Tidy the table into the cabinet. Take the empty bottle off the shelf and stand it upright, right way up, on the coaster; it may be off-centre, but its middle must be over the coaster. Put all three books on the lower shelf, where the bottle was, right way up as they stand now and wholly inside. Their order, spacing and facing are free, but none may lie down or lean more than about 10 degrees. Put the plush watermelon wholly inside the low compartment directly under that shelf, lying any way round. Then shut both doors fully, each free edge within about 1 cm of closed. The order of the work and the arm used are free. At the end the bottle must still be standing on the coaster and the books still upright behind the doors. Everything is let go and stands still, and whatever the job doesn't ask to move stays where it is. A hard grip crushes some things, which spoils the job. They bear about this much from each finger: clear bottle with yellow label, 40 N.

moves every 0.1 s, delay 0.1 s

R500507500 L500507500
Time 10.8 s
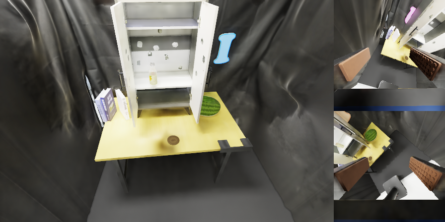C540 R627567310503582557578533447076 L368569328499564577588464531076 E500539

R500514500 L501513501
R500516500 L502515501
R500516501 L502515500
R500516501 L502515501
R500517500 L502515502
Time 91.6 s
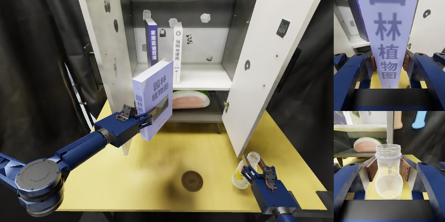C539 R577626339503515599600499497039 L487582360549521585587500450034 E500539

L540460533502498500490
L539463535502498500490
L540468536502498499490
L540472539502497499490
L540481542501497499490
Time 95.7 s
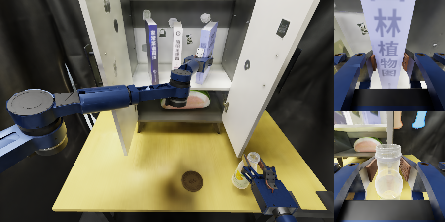C539 R577626339503515599600499497039 L543570436539519590592500460034 E500539

L500503500
L500503500
L500503500
L500500500
hold
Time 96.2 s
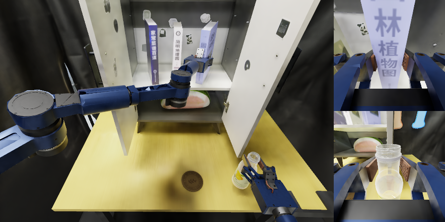C539 R577626339503515599600499497039 L543570436539518590592500460034 E500539

hold
hold
L500502500500500500524
L500501500500500500524
L500501500500500500522
L500501500500500500507
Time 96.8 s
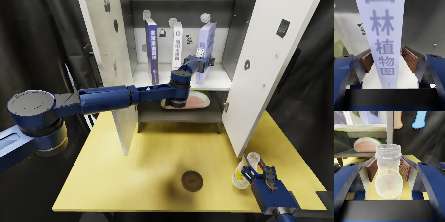C539 R577626339503515599600499497039 L543570436539518590592500460053 E500539

hold
hold
hold
L497498492
L494497485
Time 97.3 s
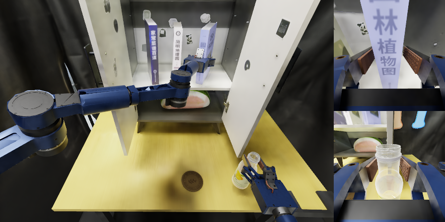C539 R577626339503515599600499497039 L543570435539519590592500460056 E500539

L488494478
L486493471
L484494470
L484495469
L477501463502500500500
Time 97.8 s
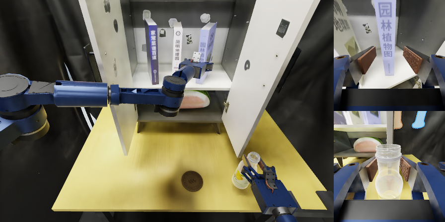C539 R577626339503515599600499497039 L537569421539519590592500460056 E500539

L470507457503500499500
L464515456503500499500
L462517456503499499500
L461519457503499499486
L462520457503500499486
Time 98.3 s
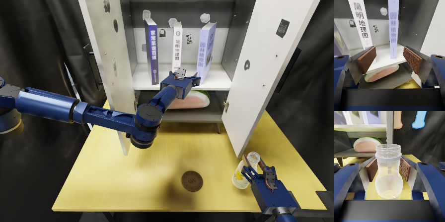C539 R577626339503515599600499497039 L520573398539512591592501461055 E500539

L461522458502499499478
L461521459503499498488
L460522458502499498481
L459523459501498498488
L460522459501498498482
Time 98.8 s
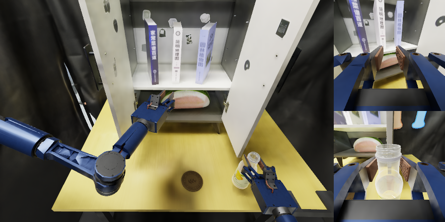C539 R577626339503515599600499497039 L499582375537506593593500463023 E500539

L459523459501498498489
L457523460500498498485
L456523461499497499493
L453523464499496500500
L452523465499496499500
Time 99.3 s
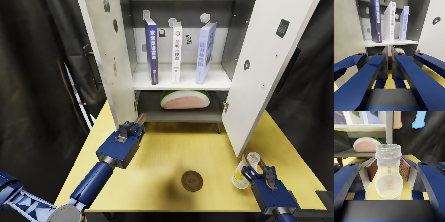C539 R577626339503515599600499497039 L477592354533502594594497467000 E500539

L448524475500495500500
L444525484500495501500
L449523500501496502500
L455521514501496503500
L470515523501497502500
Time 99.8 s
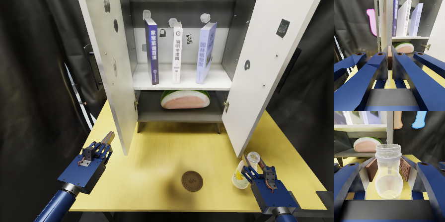C539 R577626339503515599600499498039 L450603346526501597597498474000 E500539

L483510527502498502500
L494505531
L500503534
L510500525
L519498517
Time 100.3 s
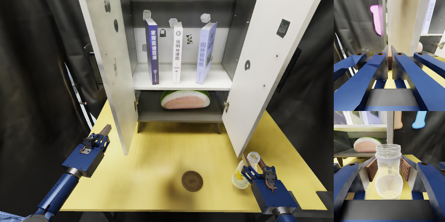C539 R577626339503515599600499497039 L444608361523500597597500477000 E500539

L533499508
L542499502
L549499502
L555499505
L556498511
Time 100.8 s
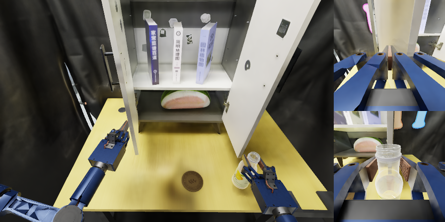C539 R577626339503515599600499497039 L464608365523500597597500477000 E500539

L554498517
L551498523
L548498527
L543497532
L539497536
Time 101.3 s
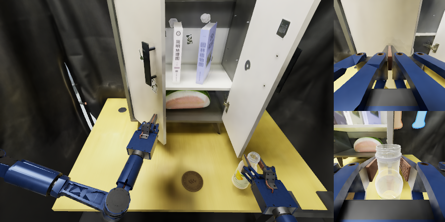C539 R577626339503515599600499497039 L490608377523501597597501477000 E500539

L532497536
L526497535
L519498533
L515498530
L510499526
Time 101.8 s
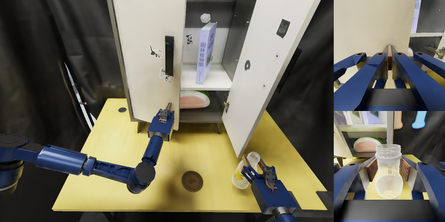C539 R577626339503515599600499497039 L504608396523500597597501477000 E500539

L508499524
L506499521
L505499518
L503499515
L502499513
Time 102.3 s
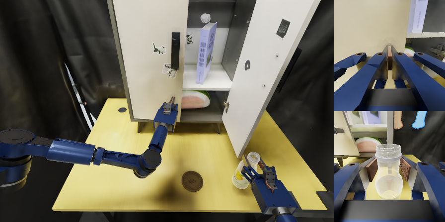C539 R577626339503515599600499497039 L507608407523500597597501477000 E500539

L502500513
L502500513
L501500507
hold
hold
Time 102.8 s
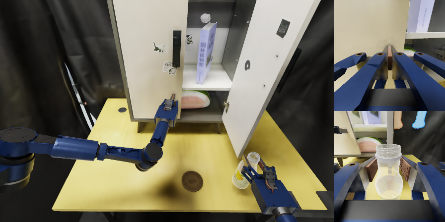C539 R577626339503515599600499497039 L508608413523500597597501477000 E500539

hold
R485501499500497500500 L496500484500500500514
R469503498500494500500 L493500469500500500507
R454505497500490501500 L478501466500500500526
R444506497500488501500 L464501466499500500520
R442507498500488500500 L452502473499500500540
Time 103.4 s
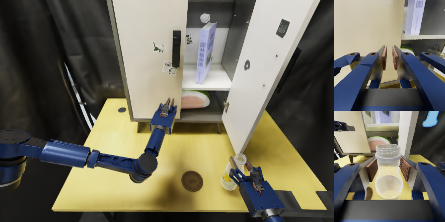C539 R562628338491515599600500509039 L503607400524500597597500476017 E500539

R440506500500487500500 L446502478500500500536
R445507504500488501500 L454502485500500500540
R449508508501490501500 L466502490500500500525
R466507513501494500500 L482501495500499500513
R481505516 L494501499
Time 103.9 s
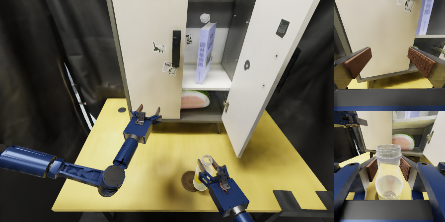C539 R533632340471515595596500529039 L481607391524500597597500476072 E500539

R489511517
R491517519
R496515511
R499512503
R500507500
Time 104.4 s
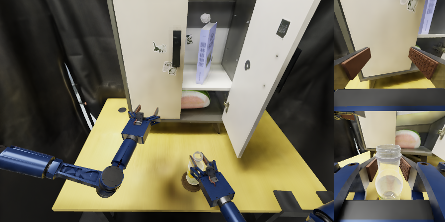C539 R529639348470514594595500530039 L480607391523500597597500477074 E500539

R500502500
hold
hold
R496492498
R493483495
R484487490
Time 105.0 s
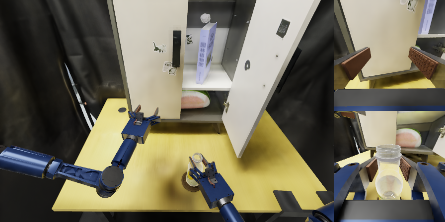C539 R528638347470515594595500530039 L480607391523500597597500477074 E500539

R477494486
R474498484
R474499484
R474500483
R473500483
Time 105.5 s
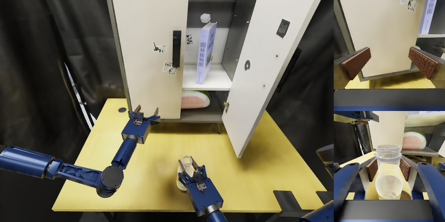C539 R516635340470514594595500531039 L480607391523500597597500477074 E500539

R475502484
R485502490
R496501497
hold
hold
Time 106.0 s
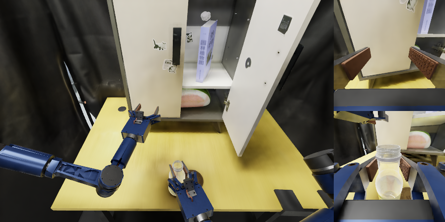C540 R506636332470514594595500530039 L478609388524500597597499476074 E500539

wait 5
R510500506500499500500
R520500513
R529501518
R532500520
R532501521
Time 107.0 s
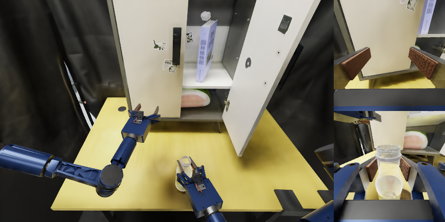C540 R515636338469514594595500531039 L478608388524500597597499476074 E500539

R532502520
R523507514
R514513509
R506513504
R503511501
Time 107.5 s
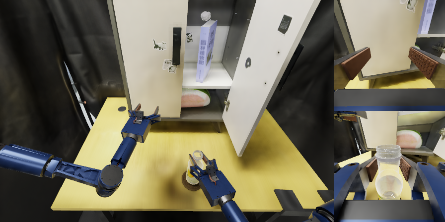C540 R526639345469514594595500531039 L478608388524500597597499476074 E500539

R501506500
R500502500
hold
hold
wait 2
R500501500499500500533
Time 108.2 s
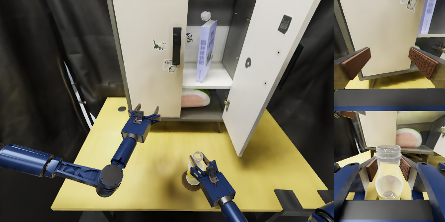C540 R527641345469514594595500531039 L478608388524500597597499476074 E500539

R500501500499500500533
R500501500500500500525
R500501500500500500507
hold
hold
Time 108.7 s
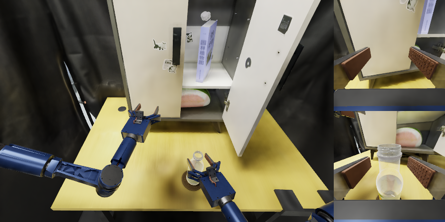C540 R527641345469515594595500531070 L478608388524500597597499476074 E500539

hold
R505498485
R510496470
R512498466
R513498466
R521493474
R529489482500501501500
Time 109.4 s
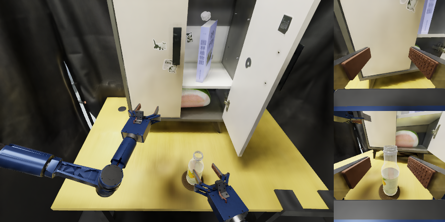C540 R532638330469514594595500531070 L478608388524500597597499476074 E500539

R543482493502502501495
R552476501502503501495
R555474509503504501495
R555474514503504500490
R553475518503503500490
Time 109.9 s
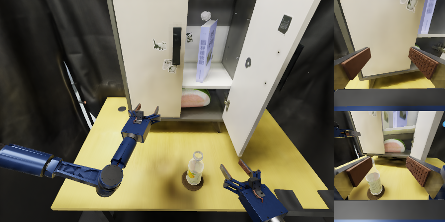C540 R555626330473510596596502527065 L478608388524500597597499476074 E500539

R551474522504503500490
R548475526504504499490
R546476529504504498490
R537479531504503498490
R530482533504503499490
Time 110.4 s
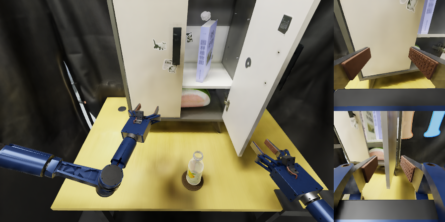C540 R581613342480504598598501520046 L478608388524500597597499476074 E500539

R518487532503502500490
R508492530502501499490
R494495523501500499490
R483497517501500500490
R469499509500500501490
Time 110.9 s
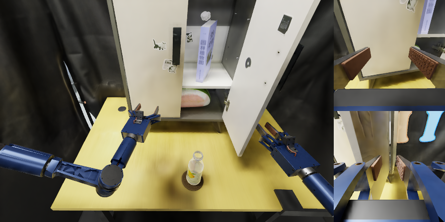C540 R586608357482501598598500518028 L478608388524500597597499476074 E500539

R458500504500500501490
R450499505500499501490
R445499508500499501491
R444499515500499501493
R444499519500499501495
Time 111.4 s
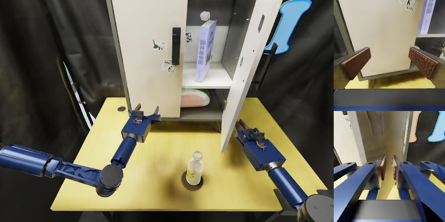C540 R563609362483502599599500517009 L478608388524500597597499476074 E500539

R449498526501499501495
R452498530
R458497535
R462497537
R470498536
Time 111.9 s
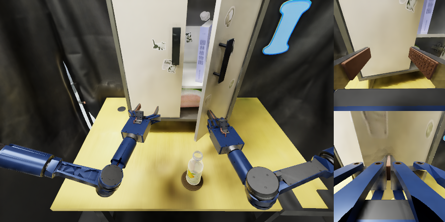C540 R539609378483501598598500517000 L478608388524500597597499476074 E500539

R475498537
R482498534
R488499531
R491499527
R493499524
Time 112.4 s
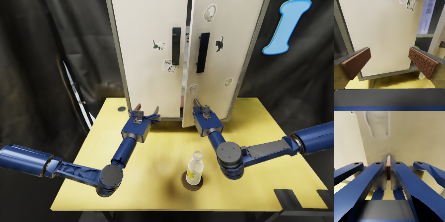C540 R529608396482501598598500518000 L478608388524500597597499476074 E500539

R495500521
R496500518
R498500515
R498500514
R499500513
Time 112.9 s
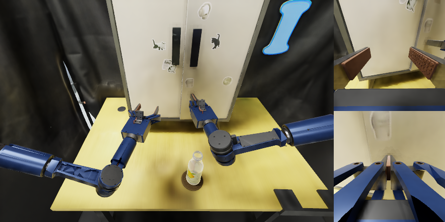C540 R527608406482501598598500518000 L478608388524500597597499476074 E500539

R499500512
R499500507
hold
R499500486
R500500472
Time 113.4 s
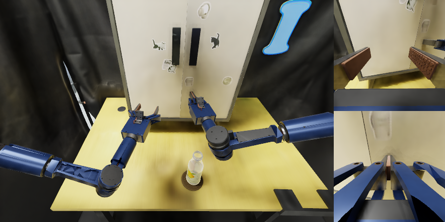C540 R527608409482500598598500518000 L478608388524500597597499476074 E500539

R498501458500500500530
R498502450499500500530
R497502447499499500540
R498502448500500500537
R498502459499500500540
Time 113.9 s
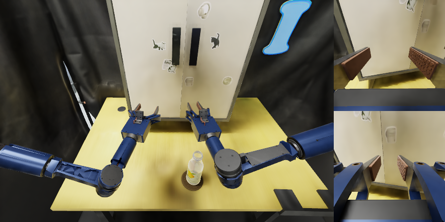C540 R526607385483500598598500517041 L478608388524500597597499476074 E500539

R497503470499499500527
R499501485500500500513
R500502496
hold
hold
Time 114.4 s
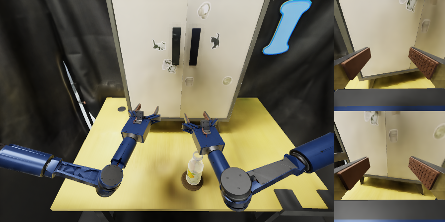C540 R525608375482501598598500518074 L478608388524500597597499476074 E500539

hold
hold
hold
hold
hold
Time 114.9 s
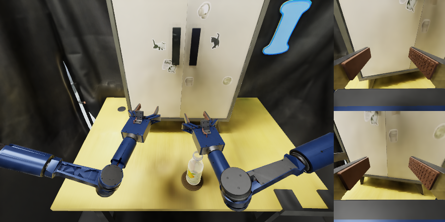C540 R525608375482501598598500518074 L478608388524500597597499476074 E500539

hold
hold
hold
hold
hold
